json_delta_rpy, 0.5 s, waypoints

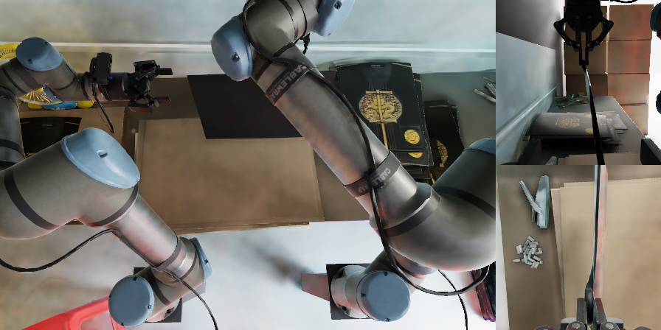R 540 -20 403, 0 0 -100, -100 0 0, 9. L 540 220 331, 0 -100 0, -100 0 0, 87. Camera 66 16 1002, 34 0 -94, -2 -100 -1

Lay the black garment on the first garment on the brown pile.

{"right": {"position": {"x": -0.1, "y": 0.1, "z": 0.4}, "grip": 0.00}, "left": {"position": {"x": -0.5, "y": -62.7, "z": -44.0}, "grip": 1.00}}
